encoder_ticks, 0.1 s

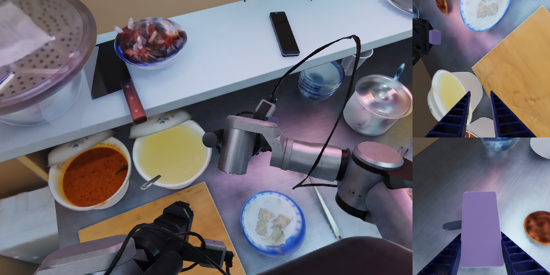R joints -63 -37 58 -80 -23 95 16, 513 -285 74, 42 -57 -71, -80 -59 -1, 56. L joints -70 62 -64 -144 50 67 114, 310 14 186, 34 -47 -81, -67 48 -57, 34. Camera 147 35 817, 48 -18 -86, -35 -94 0
1334,1627,2708,1143,1788,3128,2235,56,1247,2758,1321,413,2622,2815,3348,34

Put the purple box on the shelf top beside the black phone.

1387,1497,2703,936,1769,3119,2193,15,1247,2758,1321,413,2622,2815,3348,35
